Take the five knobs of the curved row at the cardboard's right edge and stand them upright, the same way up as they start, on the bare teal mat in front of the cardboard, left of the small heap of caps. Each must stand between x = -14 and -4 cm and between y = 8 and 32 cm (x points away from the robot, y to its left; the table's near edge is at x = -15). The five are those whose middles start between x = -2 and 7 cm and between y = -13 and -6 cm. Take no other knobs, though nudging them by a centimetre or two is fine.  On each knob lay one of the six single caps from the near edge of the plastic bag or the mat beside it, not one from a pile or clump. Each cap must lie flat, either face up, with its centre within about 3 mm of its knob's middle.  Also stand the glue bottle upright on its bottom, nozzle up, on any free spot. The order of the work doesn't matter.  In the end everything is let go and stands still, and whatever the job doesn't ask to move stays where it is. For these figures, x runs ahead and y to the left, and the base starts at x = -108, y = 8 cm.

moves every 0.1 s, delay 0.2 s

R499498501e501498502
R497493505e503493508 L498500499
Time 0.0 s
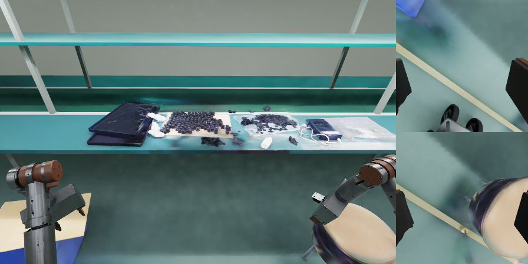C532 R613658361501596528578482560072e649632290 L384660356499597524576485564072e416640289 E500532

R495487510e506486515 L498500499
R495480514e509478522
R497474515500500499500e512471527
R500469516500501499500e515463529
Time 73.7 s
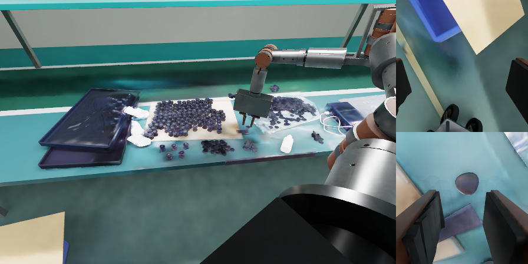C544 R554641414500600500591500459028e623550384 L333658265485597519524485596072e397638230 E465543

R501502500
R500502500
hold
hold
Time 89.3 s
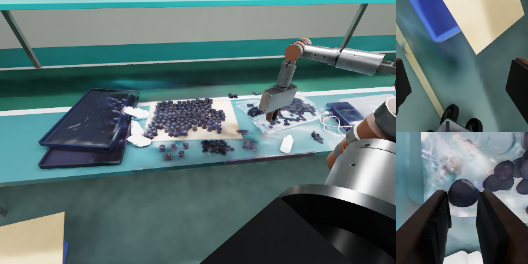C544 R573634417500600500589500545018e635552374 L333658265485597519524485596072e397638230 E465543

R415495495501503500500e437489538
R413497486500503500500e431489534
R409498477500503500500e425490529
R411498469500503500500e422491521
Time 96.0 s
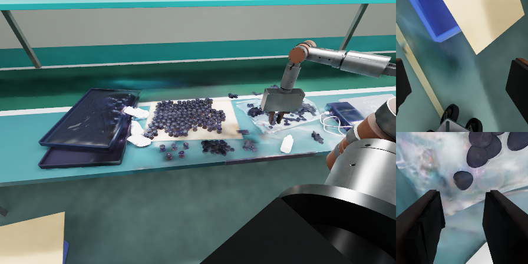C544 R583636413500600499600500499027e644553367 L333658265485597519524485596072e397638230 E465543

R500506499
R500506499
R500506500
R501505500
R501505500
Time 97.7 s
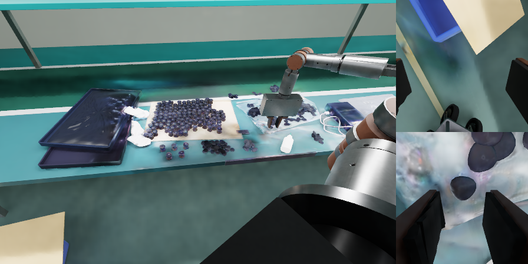C544 R583642413500600500600500499027e643553368 L333658265485597519524485596072e397638230 E465543

R500502500
R500502500
R500503500
hold
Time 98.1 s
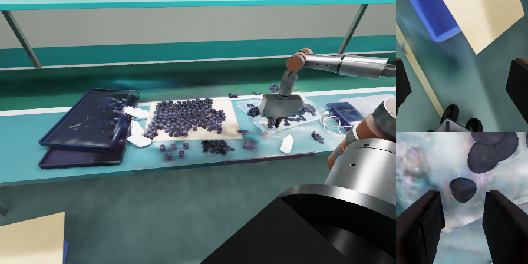C544 R583643413500600500600500499027e643552368 L333658265485597519524485596072e397638230 E465543

hold
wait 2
R500502499
R500504498
R500504499
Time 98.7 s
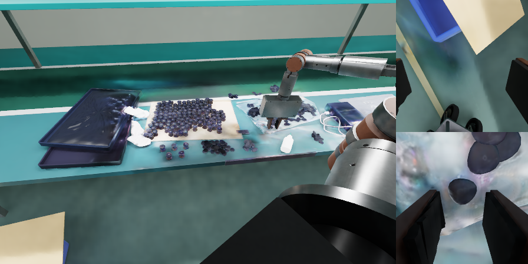C544 R583644413500600500600500499027e643552368 L333658265485597519524485596072e397638230 E465543

R500503500
R500502500500500500486
R500501500500500500486
R500500499500500500494
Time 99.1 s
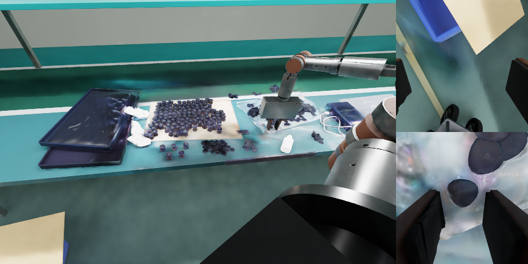C544 R583645413500600500600500499019e643552368 L333658265485597519524485596072e397638230 E465543

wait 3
R500494500500500500506
R500488500
R500487501
R499486501
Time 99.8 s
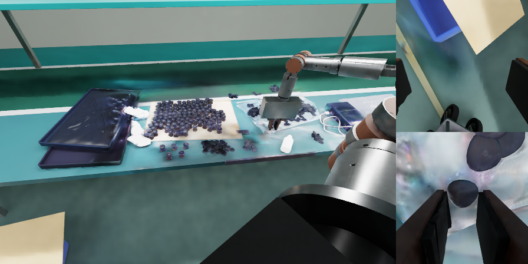C544 R583643412501600499600499499018e643553368 L333658265485597519524485596072e397638230 E465543

R499486500
R499486501
R500490501
R500496501
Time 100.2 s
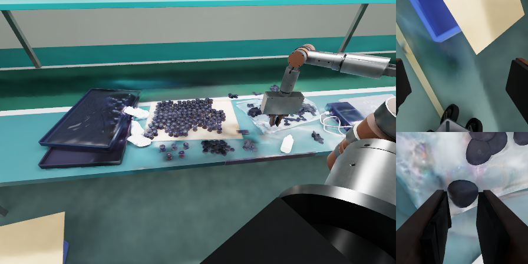C544 R583637412500600499600500499018e644553367 L333658265485597519524485596072e397638230 E465543

R500499500
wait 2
R495500501e497500503
R482499503e489498512
R464497505501498500500e478495523
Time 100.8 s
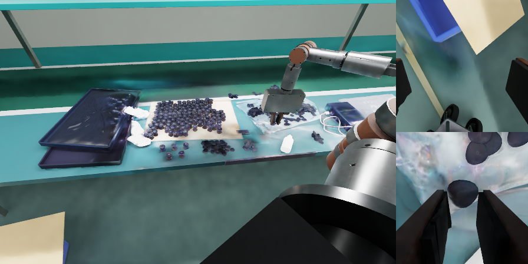C544 R582636412500600500600500499018e642553369 L333658265485597519524485596072e397638230 E465543

R449497503501497500500e467494531
R435497500500497500500e456492536
R423496495500496500500e444490539
R415496488501496501500e436490538
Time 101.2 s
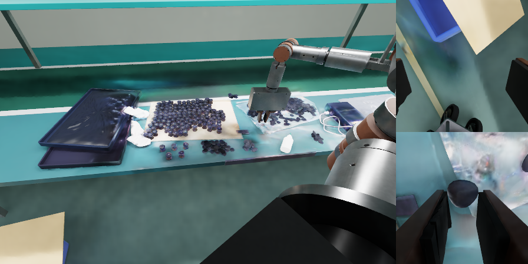C544 R562635413500600500600500501018e629551379 L333658265485597519524485596072e397638230 E465543

R414497480500496501500e430490532
R413498470500495500500e423490528
R416499462500495499500e421491520
R423500455500495499500e422492513
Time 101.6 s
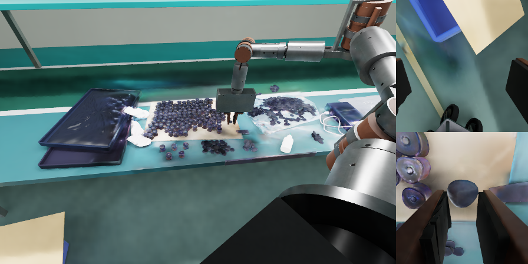C544 R525633406499600501600501505018e601547392 L333658265485597519524485596072e397638230 E465543

R432501453500496500500e428493505
R443502454499496499500e436495500
R457502460e448496496
R469502467e461497495
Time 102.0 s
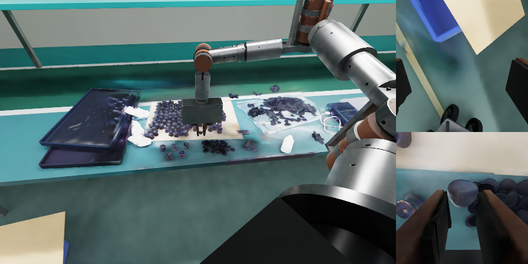C544 R495633386500600500599500510018e572544396 L333658265485597519524485596072e397638230 E465543

R483501481e478498497
R494501493e492500499
hold
hold
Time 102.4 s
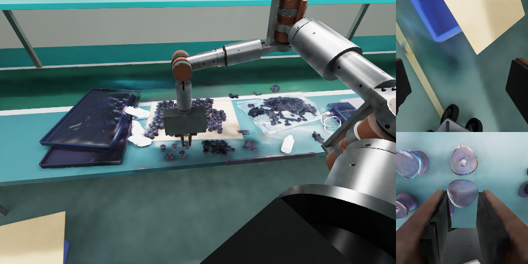C544 R487634377500600500599500511018e560543395 L333658265485597519524485596072e397638230 E465543

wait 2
R500503504
R500506508
R500506508
R500505507
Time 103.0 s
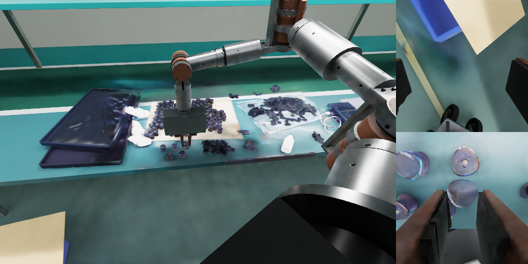C544 R487635378500600499599500511018e559543395 L333658265485597519524485596072e397638230 E465543

R500505507
R500505505
R501505502
R501506500
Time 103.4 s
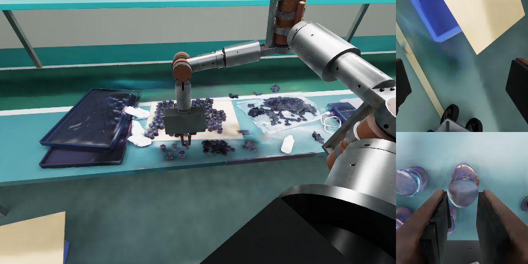C544 R486637381500600499599500511018e560545395 L333658265485597519524485596072e397638230 E465543

R500505500
R500504500
R500503500
R500502500500499500514
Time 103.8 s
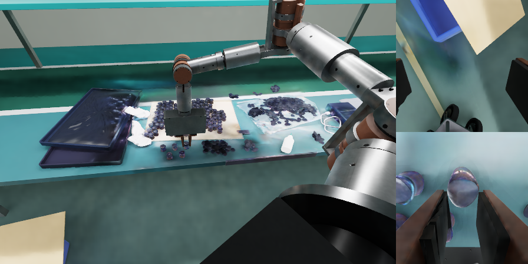C544 R487639381500600499599500511018e560546396 L333658265485597519524485596072e397638230 E465543

R500500500500499500509
hold
hold
hold
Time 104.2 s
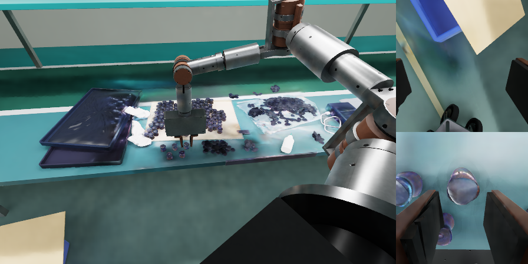C544 R487639381500600499599500512027e560546396 L333658265485597519524485596072e397638230 E465543

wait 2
R500495500
R500488500
R500486500
R499491501
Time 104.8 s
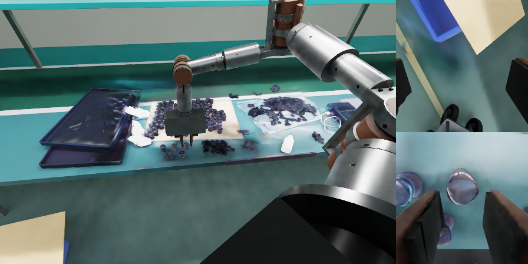C544 R487638382500600500599500512027e560545396 L333658265485597519524485596072e397638230 E465543

R499497501
hold
hold
hold
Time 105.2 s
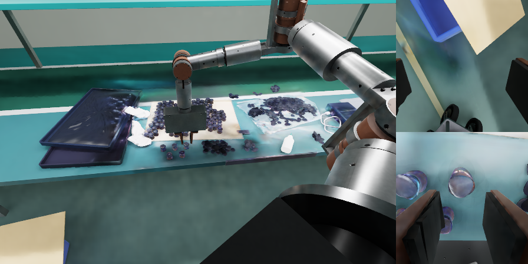C544 R487635382500600500599500512027e561544395 L333658265485597519524485596072e397638230 E465543

R501500501e501500500
R504500505500499500500e505500501
R508500510500497500500e510501502
R512499515500496500500e515501502
R516498519501495500500e520501502
R520498523501494501500e524501502
R524498526500493501500e529501502
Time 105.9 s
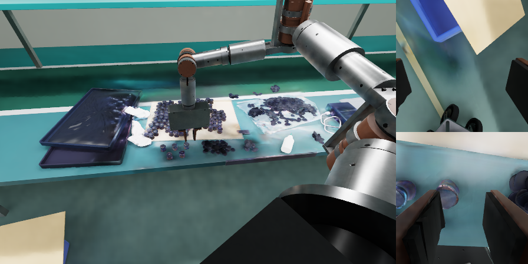C544 R492635388500600500598500518027e567544396 L333658265485597519524485596072e397638230 E465543

R529498528500493500500e532502501
R532498529501492500500e534503500
R537499530501491500500e537503498
R540499530500490500500e539503496
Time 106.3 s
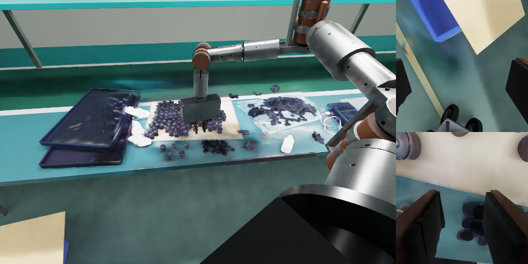C544 R504634399500600501595500531027e580545396 L333658265485597519524485596072e397638230 E465543

R544499529500490500500e541503494
R547499528501490500500e542504492
R550499527501490500500e543505489
R551500523500490500500e542505487
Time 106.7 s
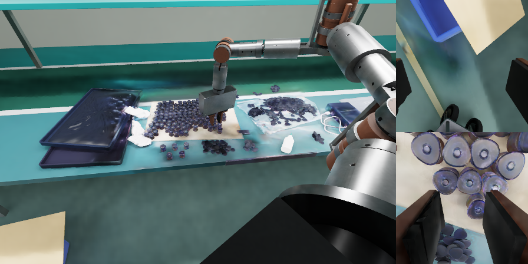C544 R522633412500600501588500547027e597546394 L333658265485597519524485596072e397638230 E465543

R554500520500490500500e542505485
R555501517500489500500e541505483
R556501515500489500500e540505481
R554501511500490499500e536505480
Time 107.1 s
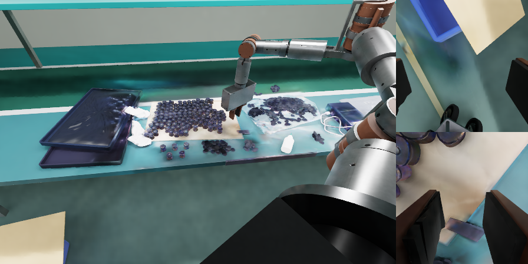C544 R545633421499600501578500562027e614548388 L333658265485597519524485596072e397638230 E465543

R554502508500491499500e535506479
R552503505499491500500e533506477
R550503503499491500500e531505477
R546503500500492500500e527505478
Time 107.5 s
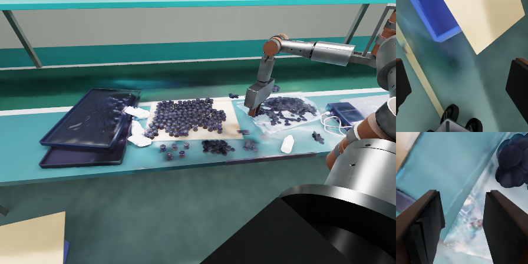C544 R568634425500600501566499575027e629551379 L333658265485597519524485596072e397638230 E465543

R544503497500493500500e525505478
R540503496499494500500e521504480
R534502496499494500500e517504482
R527502496500495500500e514504485
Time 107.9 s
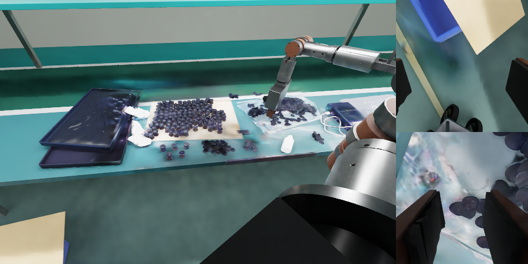C544 R586635425500600500557500582027e640553370 L333658265485597519524485596072e397638230 E465543

R521502496500496500500e511503488
R516501497e508502491
R509501498500499500500e504501495
R503501499e501500499
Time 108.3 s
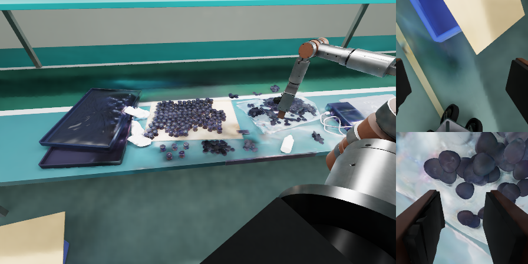C544 R596636423500600500552500586027e645554365 L333658265485597519524485596072e397638230 E465543

hold
hold
hold
hold
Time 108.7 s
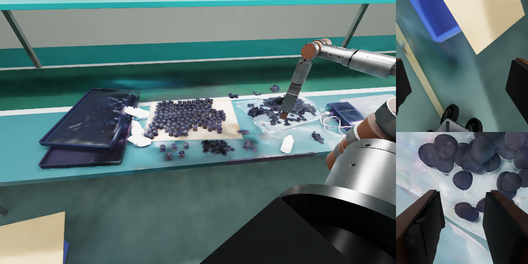C544 R597636422500600500551500586027e646554364 L333658265485597519524485596072e397638230 E465543

R500502500
R500504500
R500505500
R500505500
R501505500
R501504500
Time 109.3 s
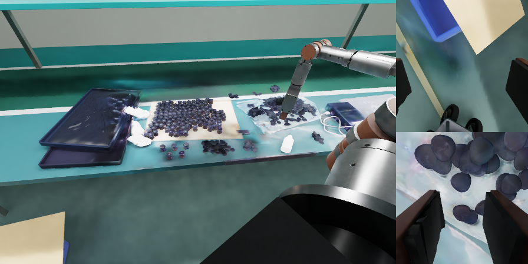C544 R597637423500600500551500586027e646554364 L333658265485597519524485596072e397638230 E465543

R500503499
R500503499
R500503500
R500503500
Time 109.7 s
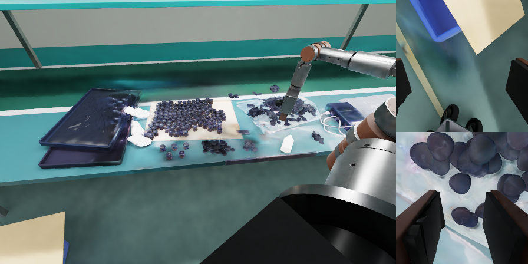C544 R597639423500600500551500586027e646553364 L333658265485597519524485596072e397638230 E465543

R500503500
R500502500
R500502499
R500503499
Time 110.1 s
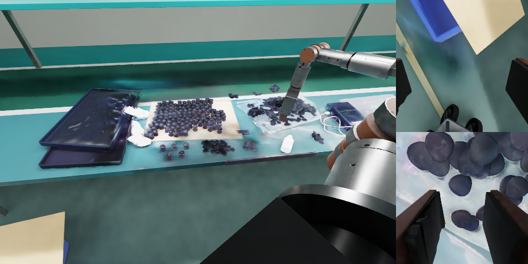C544 R597640423500600500551500586027e646553365 L333658265485597519524485596072e397638230 E465543

R500503500
R500502500
R500502500
R501503500
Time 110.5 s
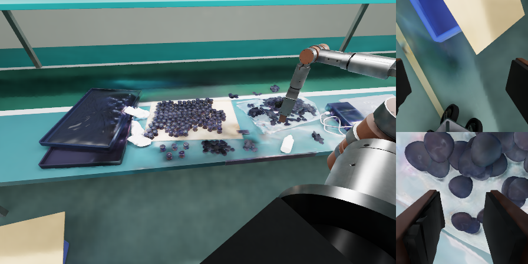C544 R597641423500600500551500586027e646553365 L333658265485597519524485596072e397638230 E465543

R500503500
hold
hold
hold
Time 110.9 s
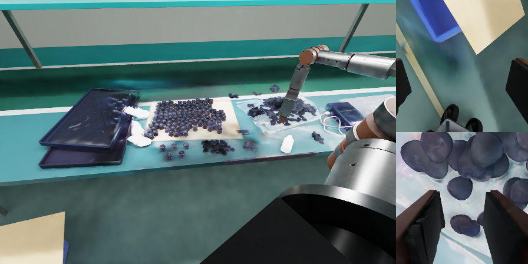C544 R597642423500600500551500586027e645553365 L333658265485597519524485596072e397638230 E465543

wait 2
R500502499
R500505498
R500505499
R501504499
R500503500
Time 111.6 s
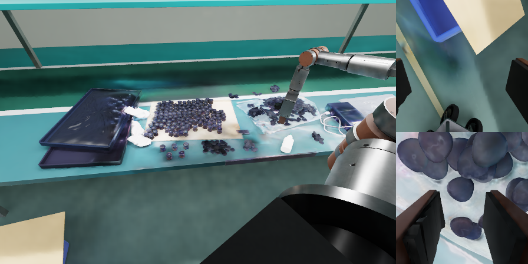C544 R597643423500600500551500586027e645553365 L333658265485597519524485596072e397638230 E465543

R500503500
R500503500
R500503500
R500502500500500500486
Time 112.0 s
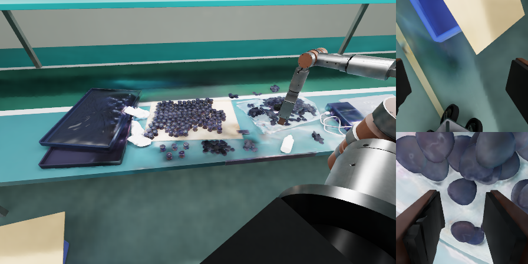C544 R597644423500600500551500586027e645553365 L333658265485597519524485596072e397638230 E465543

R500501500500500500486
R500500500500500500495
R500500500500500500495
R500500500500500500495
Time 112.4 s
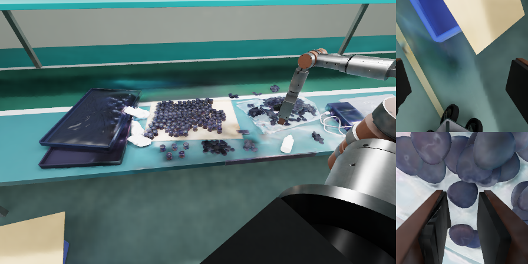C544 R597645423500600500551500586019e645553365 L333658265485597519524485596072e397638230 E465543

R500494500500500500505
R500488500
R500486500
R499486501
R499486501
R500486501
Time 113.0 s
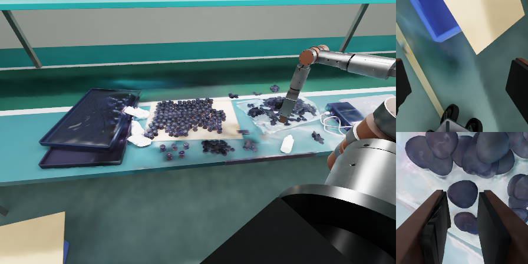C544 R597640422500600499551500586019e646553364 L333658265485597519524485596072e397638230 E465543

R500490501
R499496501
hold
hold
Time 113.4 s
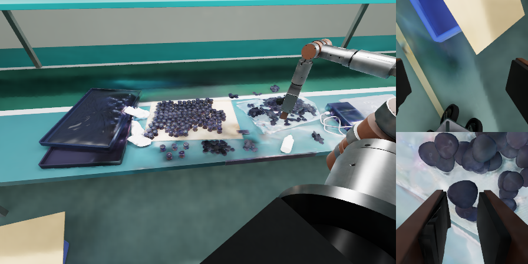C544 R597636422500600500551500586019e646554364 L333658265485597519524485596072e397638230 E465543

hold
R497500501e498500502
R489499502e494499507
R477498504500501500500e488497514
R465497506500502500500e481496521
R455497506501502500500e476496525
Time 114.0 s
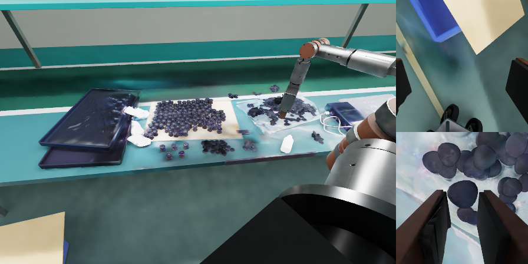C544 R593635423500600500553500585019e643553367 L333658265485597519524485596072e397638230 E465543

R446497504501503500500e470495528
R437497500500503500500e463494531
R431495497501503501500e458492531
R425495492501503501500e452492530
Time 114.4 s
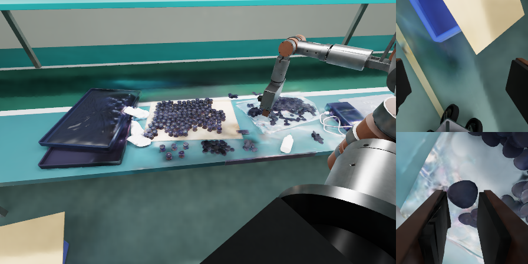C544 R569634425500600501557499582019e630551378 L333658265485597519524485596072e397638230 E465543

R424496486500503500500e447493529
R420497478500503500500e442492527
R420499471500503501500e439492522
R422499465500503501500e437493518
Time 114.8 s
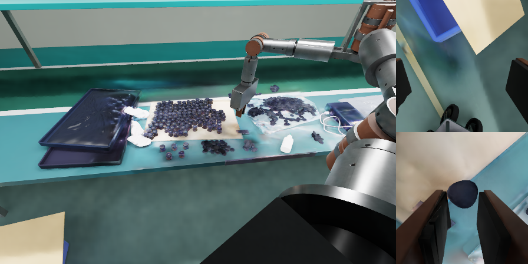C544 R537632419499600502563499578019e608548390 L333658265485597519524485596072e397638230 E465543

R427499458500504500500e436493513
R433500454499504500500e437494508
R437502450499503499500e437494503
R446502450499503499500e441495499
